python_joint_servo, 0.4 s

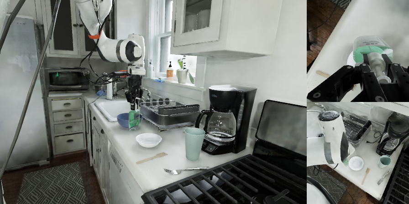R joints -8 19 12 -109 -4 128 94, 625 37 190, 1 2 -100, 100 4 1, 27. Camera -69 -463 408, 85 48 -22, 50 -87 4
arm.servo_j([-0.138, 0.336, 0.206, -1.898, -0.072, 2.231, 1.645])
arm.gripper.move(0.027)

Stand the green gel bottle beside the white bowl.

arm.servo_j([-0.096, 0.421, 0.192, -1.854, -0.105, 2.258, 1.764])
arm.gripper.move(0.000)
